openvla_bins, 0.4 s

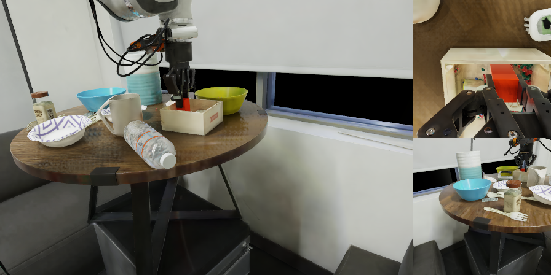R -71 -103 727, 4 93 37, 42 -35 84, 29. Camera 238, -5 -93 -37

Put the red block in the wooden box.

128 128 128 127 128 128 122
